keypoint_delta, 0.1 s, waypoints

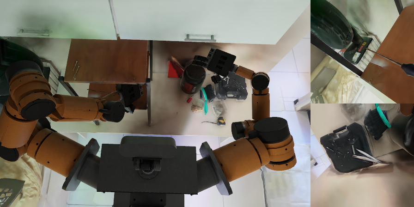R 357 1212 694, 11 98 18, 44 12 -89, 123, tips -93 -56 162, -160 -187 138, -136 -209 135, -37 -91 42, -19 -109 35. L -163 1086 479, -69 70 18, 32 7 95, 12, tips -99 81 143, -95 110 138, -53 102 133, -37 90 43, -18 109 35. Camera 1515, 2 93 36, 100 -2 0

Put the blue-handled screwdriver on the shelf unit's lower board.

R500499499502499498498500507t500500500i499499499m500500500r500500500l500500499 L512520510503510486509510494t501500500i499501501m500499500r499500499l500500499
